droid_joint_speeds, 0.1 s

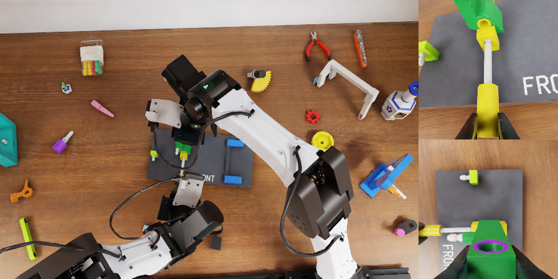R joints 40 123 112 -64 -12 -41, 350 83 138, 5 33 -94, 99 -15 0, 28. L joints -57 86 20 10 -45 -28, 242 93 36, 79 6 -61, -13 -96 -26, 16. Camera 33 35 906, 36 -2 -93, -4 -100 1

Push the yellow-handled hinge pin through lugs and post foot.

[0.00, 0.00, -0.08, 0.09, 0.00, 0.00, 0.85, 0.00, 0.00, 0.00, 0.00, 0.00, 0.00, 0.99]
